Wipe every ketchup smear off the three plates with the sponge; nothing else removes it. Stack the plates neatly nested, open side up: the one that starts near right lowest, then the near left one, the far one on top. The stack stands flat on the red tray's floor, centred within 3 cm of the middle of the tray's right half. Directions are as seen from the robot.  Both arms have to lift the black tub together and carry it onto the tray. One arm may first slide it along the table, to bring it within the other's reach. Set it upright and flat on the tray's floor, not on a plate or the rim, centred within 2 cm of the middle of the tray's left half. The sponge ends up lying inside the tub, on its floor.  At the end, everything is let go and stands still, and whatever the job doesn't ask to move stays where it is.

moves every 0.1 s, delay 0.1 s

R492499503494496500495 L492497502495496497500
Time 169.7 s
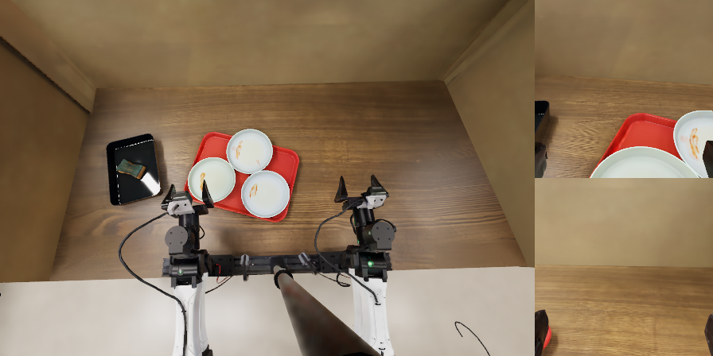C572 R568673307498500600600500502094 L437676303487505599599497514094

R484499506489492500495 L484494504491492494500
R476497508484489499491 L474491506487487491500
R471488508485486499493 L469485507488484490500
R470492507485486498491 L464492510489483489500
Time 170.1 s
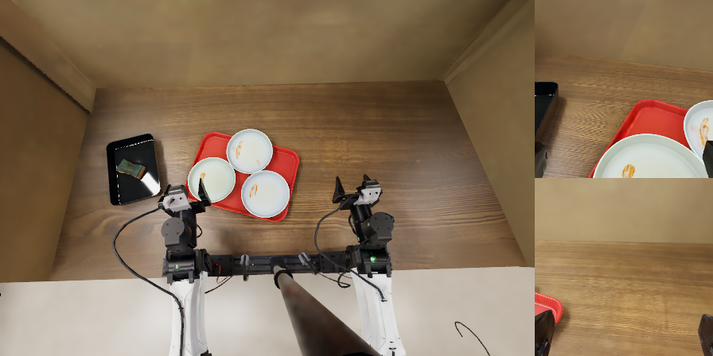C572 R565678309493515599600501507086 L434678304482517597598495519094

R470497507484487498493 L460498512490482489500
R469502506484487497490 L459504513490482490495
R470502507484488497493 L461503514492483490495
R471503507484489497491 L461502515492483491495
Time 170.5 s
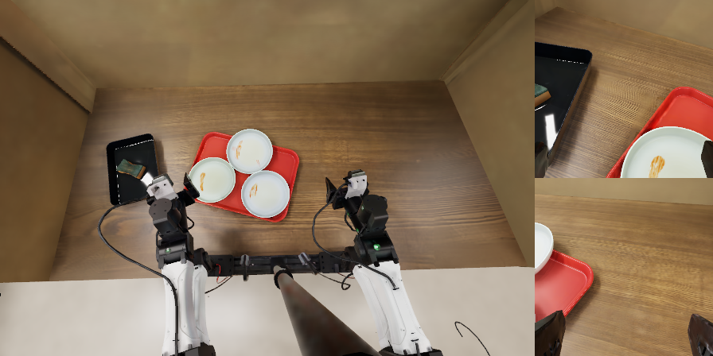C572 R554683310478542588597503522072 L421682307466539586591489541091

R471503508484489498493 L460502515492482491500
R471503509484489498490 L459502516493482492500
R471504509484489499493 L457503515493481492500
R469504509484488500490 L457503515492481492500
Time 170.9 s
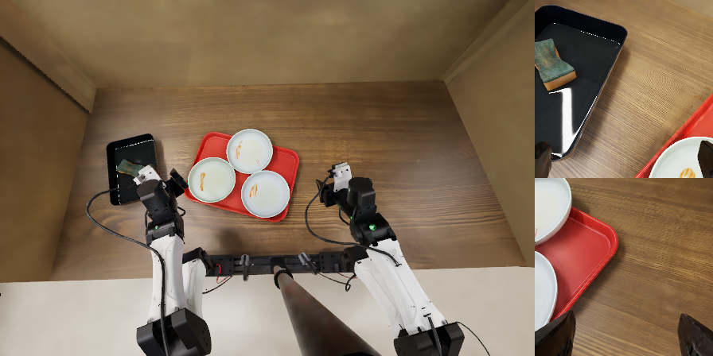C572 R546690311471563572595506532060 L409688311458556572581487557088

R468504509484488500493 L457504515492481493500
R466504509484488500491 L457504515492481493500
R465505510483487501493 L456506514491481493500
R465504510484487501490 L456506514491480493494
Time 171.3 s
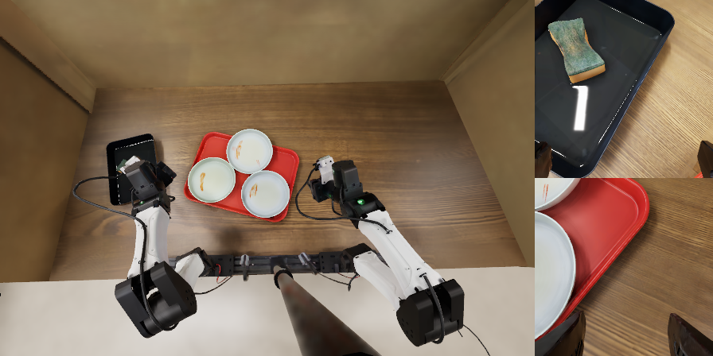C572 R538698312467580550591512540047 L397694315454570554569490572088

R465505510484487501493 L456506515491480494494
R473499509491490502500 L467501511496485497500
R474498509492491503494 L469500509496486498500
R475499508491491502494 L471501507495487497500
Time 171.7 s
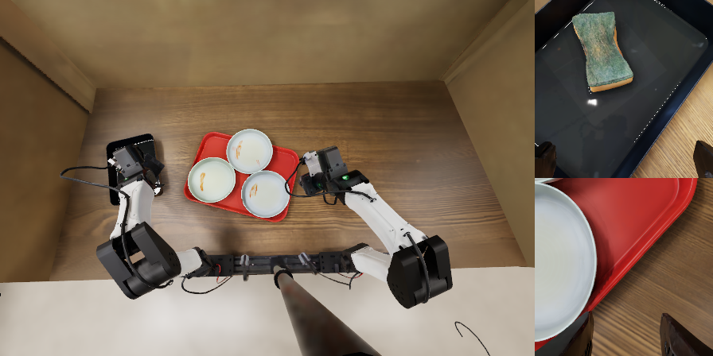C572 R531703313465589530588519544040 L388699319453579539557494582083

R475500509491491502500 L470502510496487497500
R477500508492491502495 L473502508497488498500
R479498508494492503495 L477500506497490499500
R480498508496493503500 L479499506498491499500
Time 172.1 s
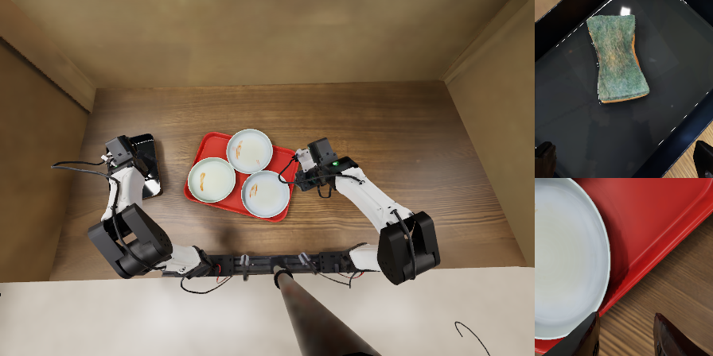C572 R527705313465592516585524546032 L382701321454584528548497588083

R482497507497494503500 L480499505498492500500
R485495505499495502500 L484498503499494501500
R487494506500496502500 L485499503499494501500
R488495506500496502500 L485499503499494500500
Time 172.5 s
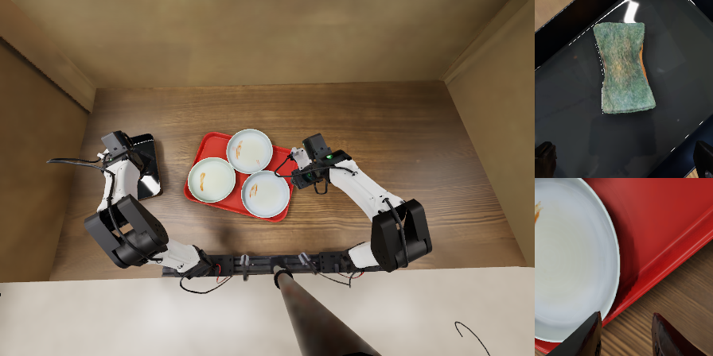C572 R524707314465593508583527548030 L378702322455586522543500590083

R488496506499496502500 L483500504498493500500
R488496506499496502500 L483500503498493500500
R488495506500496503500 L486499502499494501500
R489494506501496503500 L488497501500496501500
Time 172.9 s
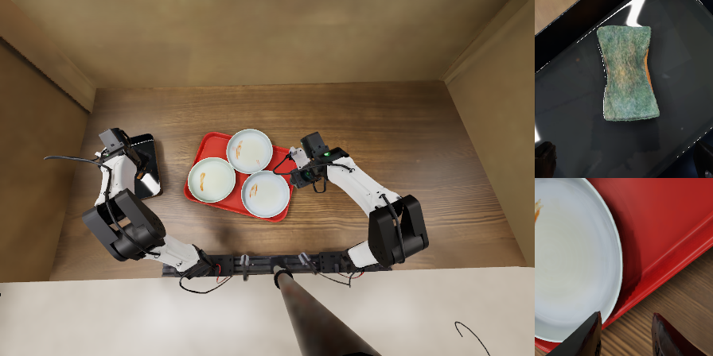C572 R523708314465594505583528548030 L376703323456588518540501592083

R490494505501497503500 L490497501500497502500
R490493505502497503500 L490497501501497502500
R491493505502497502500 L491497501500497502500
R491494505502497502500 L491498501500497502500
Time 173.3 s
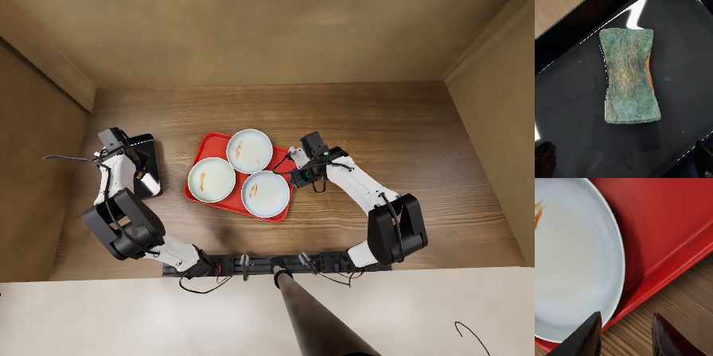C572 R522707314464593504582529549030 L375703323456588517539502592083

R493495504501498502500 L492498501
R496498502 L495499499
R498499501 L498499500
hold
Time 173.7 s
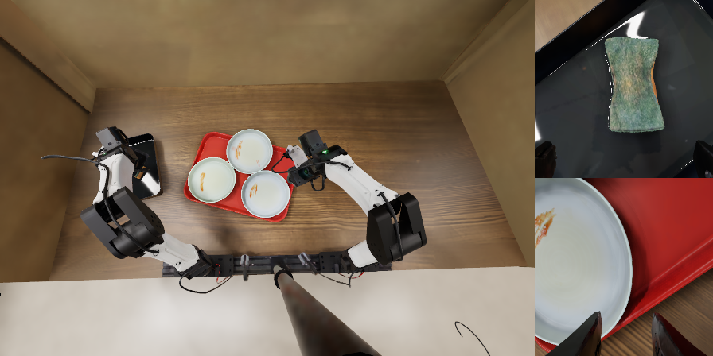C572 R521706315463593505581530551030 L374703323454587516537502593083

hold
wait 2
R496510505 L494509506500498499495
R492519509 L487518511500496499495
R490524509500500500495 L484527511500496499492
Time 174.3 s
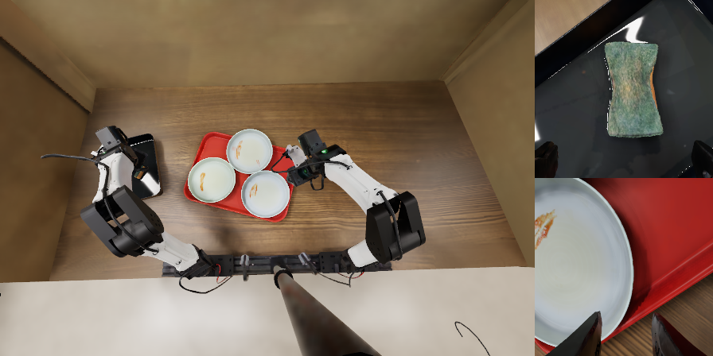C572 R520708316462593504580530551030 L372704324454587516536502593080

R492522506500501500495 L484528508501496500492
R494516503 L487521506501497500493
R497515500 L489515505501498501492
R499515497 L490512505501499501494
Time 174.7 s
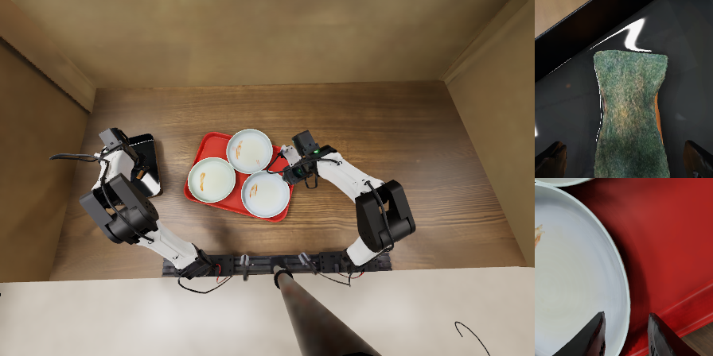C572 R516713319462592505579530553025 L368713327454588513532502595069

R500516496498503499500 L491511503
R501515494497503498500 L492510502
R503514492497503498500 L495506501
R505512493497502498500 L496505502
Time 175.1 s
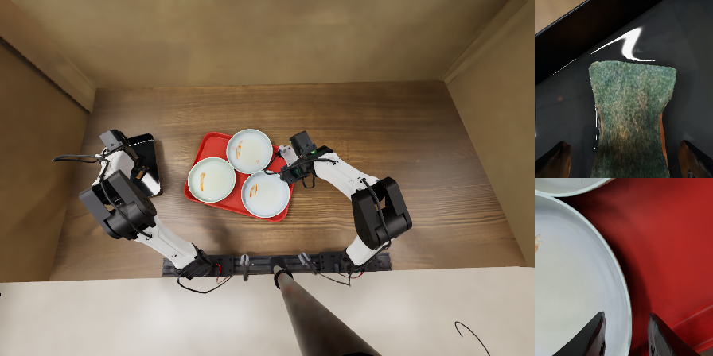C572 R514715320461592506579530554025 L365717327454588513531502595065

R506510493498503498500 L495505503
R506510493497503498500 L495507502
R506510493497503498500 L495508502
R506509493497502498500 L496506502
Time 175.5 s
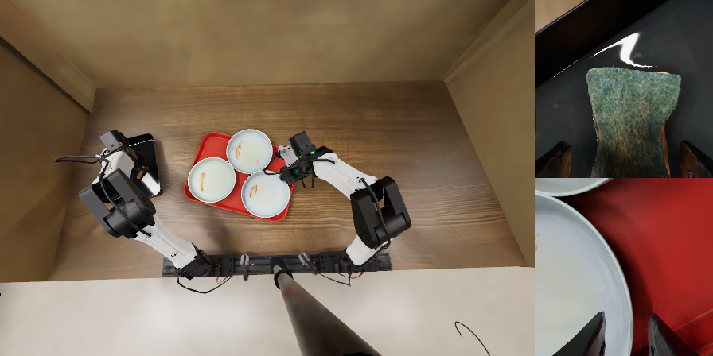C572 R514716320461592506579530554025 L364719328453587513530502595065

R505508495498502498495 L497504502500502500495
R504505497499502499495 L498501502500502500495
R503503499500501499492 L499500502500502500492
R502501500500501499492 L499500502500502500492
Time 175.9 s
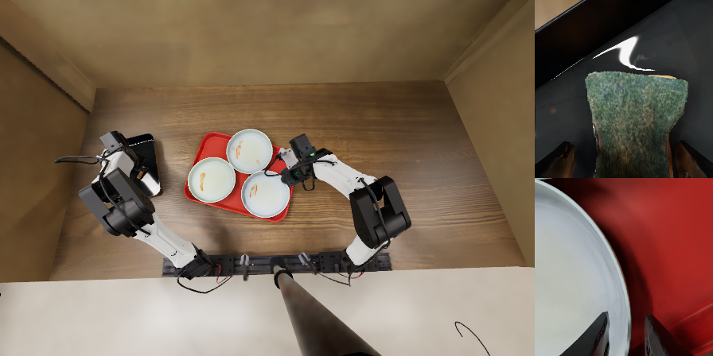C572 R515718318462592504580530552021 L363720328453588513530502596061

R501500501501500500492 L500501501500502500492
R501499501500500500495 L500501501500502500492
L500502500500502500493
L501502500
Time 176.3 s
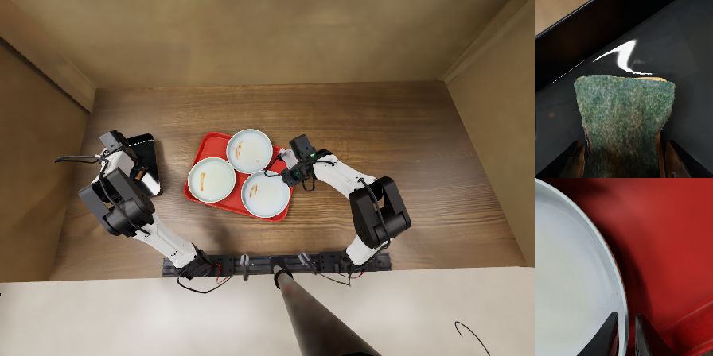C572 R515718318463593505580530551010 L363720328453587513530502595049

L502502499
L503502499
L503502499
R500499501500500500495 L502502499500500499495
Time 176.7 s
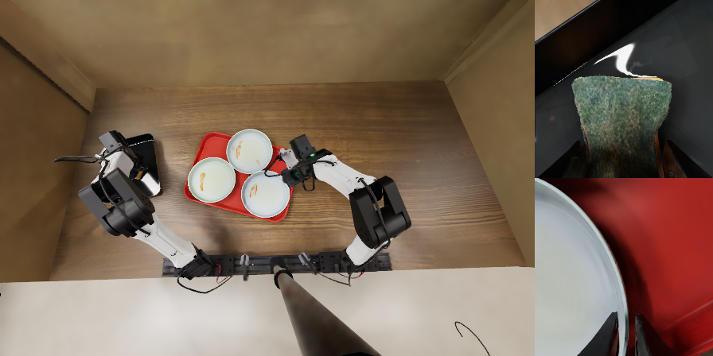C572 R515718318463593504581530551010 L362720329452587514531502595046

R499499501501500500495 L502502499500500499495
R499499502501500500495 L502502499500500499492
R499499502 L502502499500500499492
R500499502 L502502499500500499492
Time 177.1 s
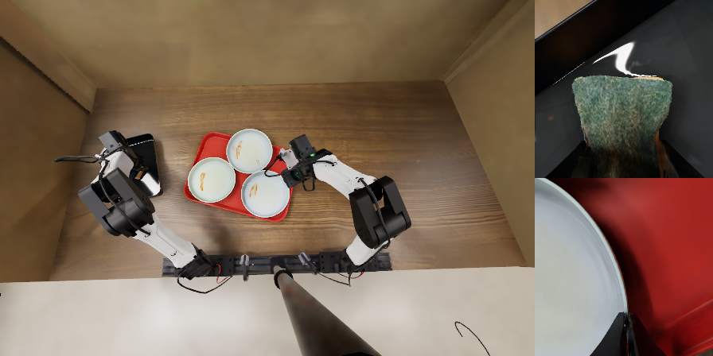C572 R516718318463593504581530551002 L363720329453587514532502595041

R500499502 L502502498500500500492
R500499502 L501502498500500500495
R499499501501500500506 L501501498499500500495
R499499501 L501500498499500499506
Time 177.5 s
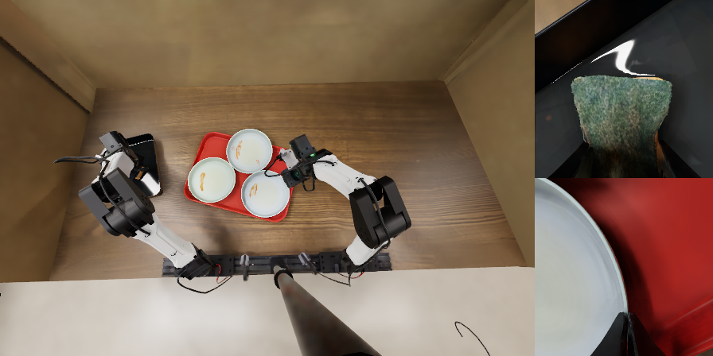C572 R516718318463593504581530551002 L363720329453587514532502595038

hold
hold
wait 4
L499485500
L499472501
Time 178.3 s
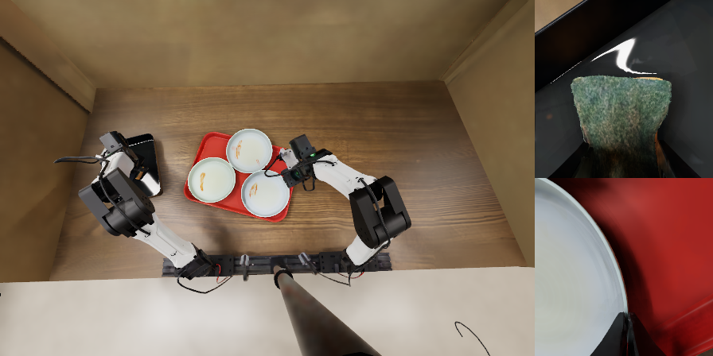C572 R516718318463593505581530551002 L363720328453587514532502595038

L500454502
L498438506504500503500
L507437510508505506500
L515440513510510507500
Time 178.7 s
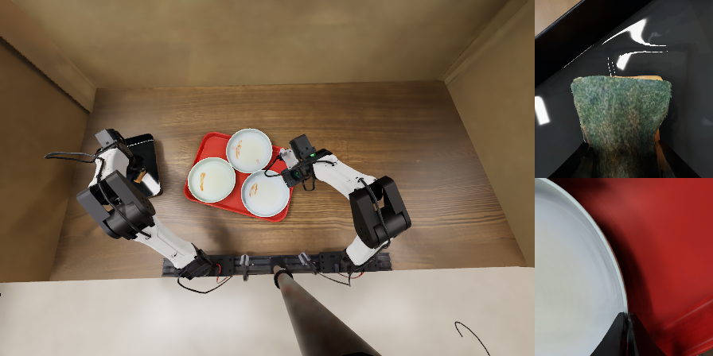C572 R516718318463593505581530551002 L366714324459591507532507594038

L529458508508515506500
L541477503505518503500
L546489502503520502500
L545489503504520502500
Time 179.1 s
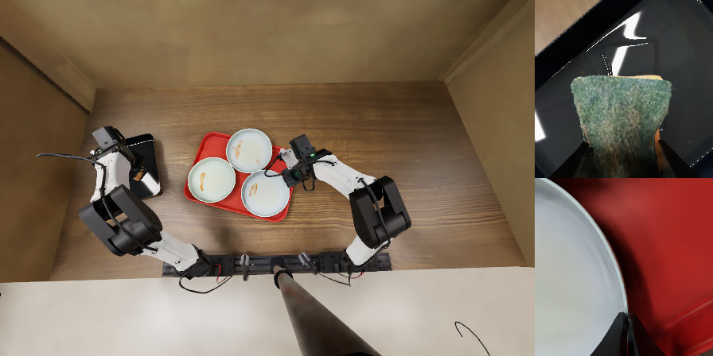C572 R516718318463593505581530551002 L374704323458589516543504590038

L544486504505520503500
L544484504505520503500
L544485504505520503500
L544487504505519503500
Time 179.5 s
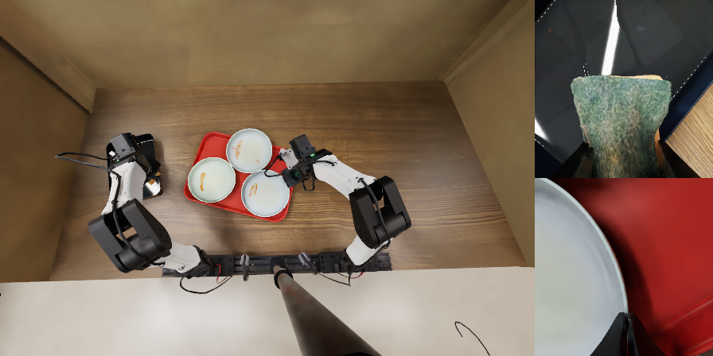C572 R516718318463593505581530551002 L389704321462590524559503580038

L544488503505519503500
L544488503505519502500
L543488503505519502500
L544488503506519502500
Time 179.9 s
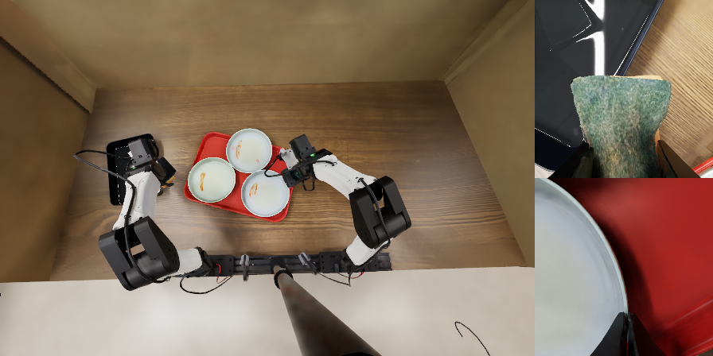C572 R516718318463593505581529551002 L403703319468590531573503568038

L545490502505519502500
L545490501505519502500
L544490501505519501500
L545491500505519501500
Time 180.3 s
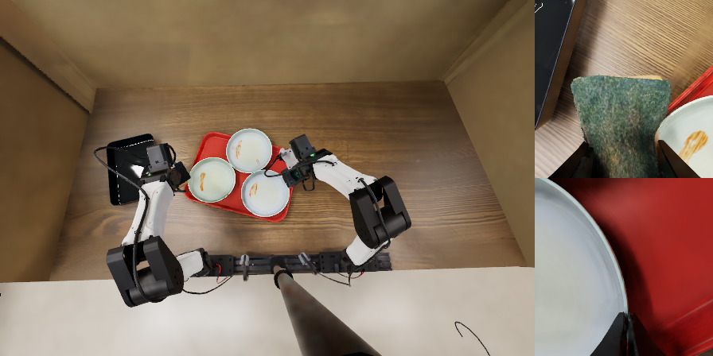C572 R516718318463593505581529551002 L417702317474589537585503552038

L546492499504519501500
L546493497504519500500
L546493496504518500500
L546493496504518500500
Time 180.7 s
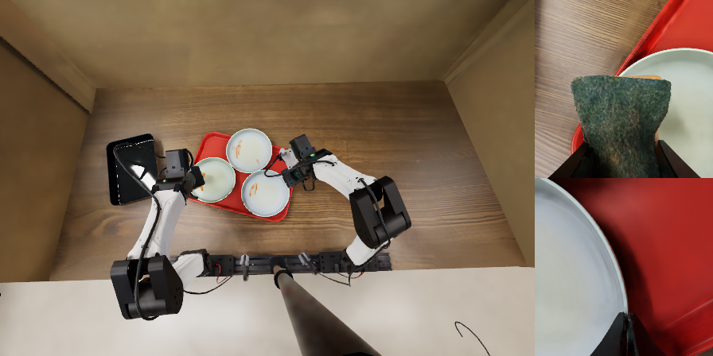C572 R516718318463593505581529551002 L431702316482589543594502535038

L546494496503518500500
L545494496503517500500
L546494495503517500500
L546494495504517499500
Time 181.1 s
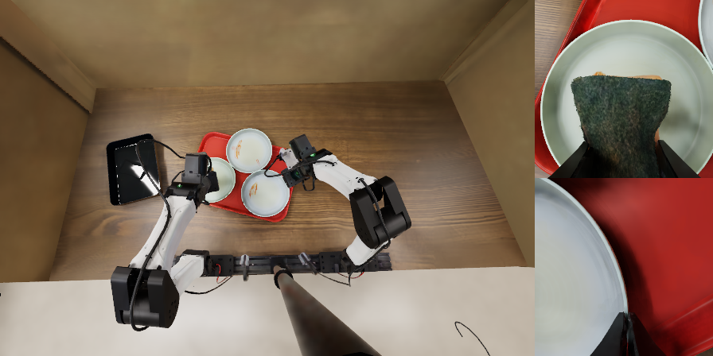C572 R516718318463593505581529551002 L446702314491589545599502516038

L545494494504516499500
L544494494504516499500
L545494495504516499500
L545494495503516499500
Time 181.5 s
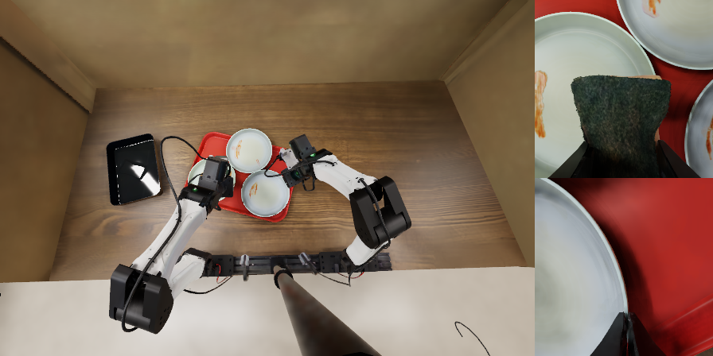C572 R516718318463593505581529551002 L460702311500589546600502495038

L545495495503515499500
L546497497503515498500
L546500499504515498500
L547502501505516497500
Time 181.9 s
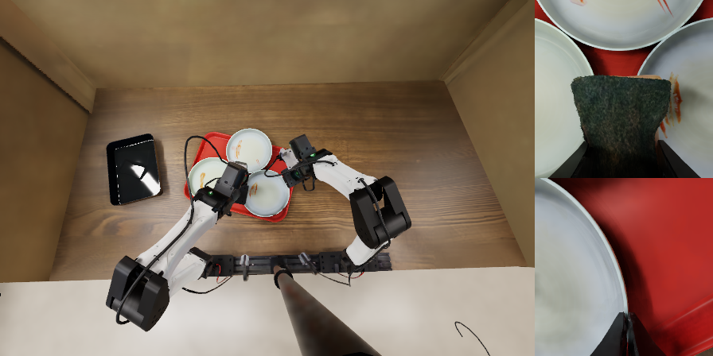C572 R516718318463593505581529551002 L472703307507590544598503479038

L545508500504516497500
L540513499503516498500
L528511498502513498500
L518515497502508499500
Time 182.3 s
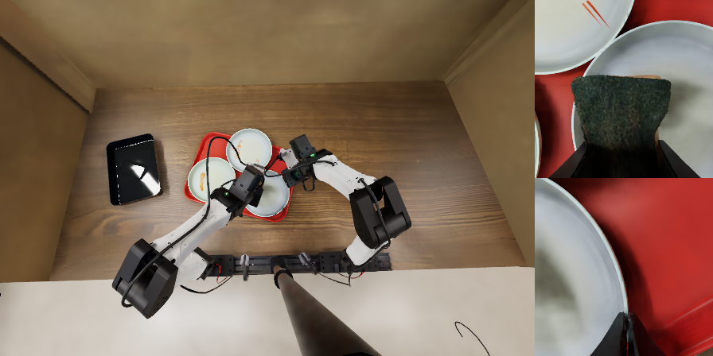C572 R516718318463593505581529551002 L485707308516588545593502464038

L513516498502505499500
L511518498501504499500
L509513498501503499500
L508509499502502499500
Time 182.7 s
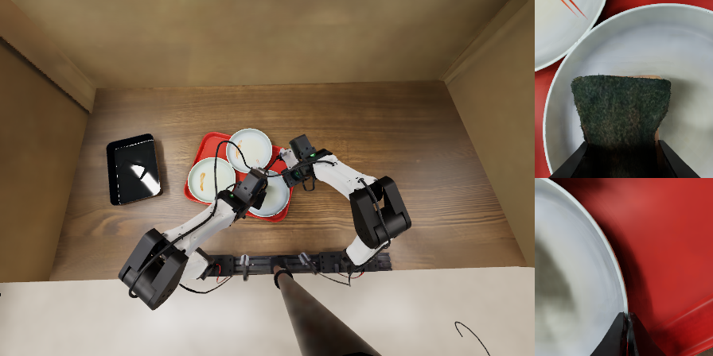C572 R516718318463593505581529551002 L488713307518588543591502459038

L509507500502502498500
L508508501502502499500
L507508501502502499500
L507506500502502499500
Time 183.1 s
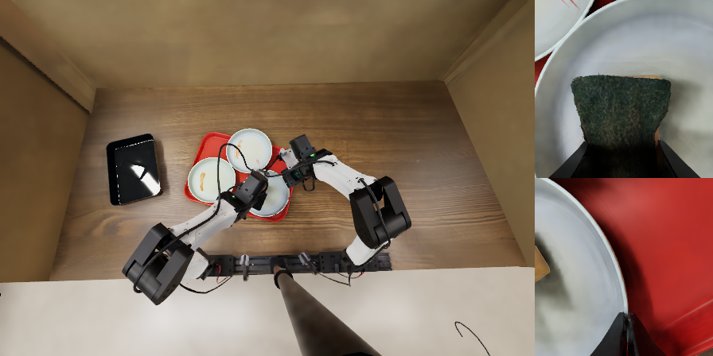C572 R516718318463593505581529551002 L488717307518588543591502458038

L507505500502502498500
L507506501503502498500
L507504501502502499500
L506502499
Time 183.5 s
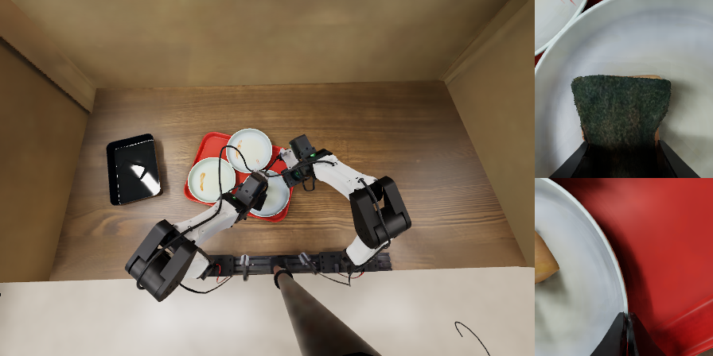C572 R516718318463593505581529551002 L489719307519588544591501458038

L506501499
L506501499
L506501499
L506500499
L505500499
L503500500
